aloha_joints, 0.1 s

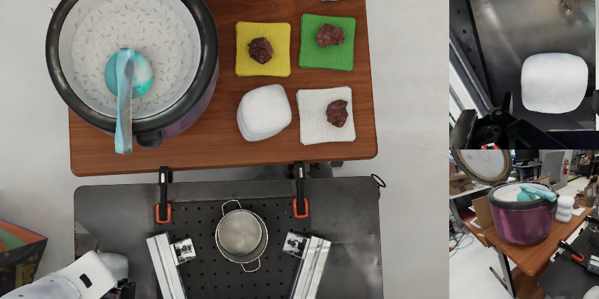R joints -32 -25 110 -164 58 154 28, 155 250 48, -1 -12 -99, 11 99 -12, 87. Camera 328 50 1003, 7 -2 -100, 0 -100 2
[-0.556, -0.443, 1.914, -2.862, 1.018, 2.681, 0.482, 1.00]

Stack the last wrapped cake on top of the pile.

[-0.621, -0.446, 1.972, -2.842, 1.069, 2.696, 0.436, 1.00]
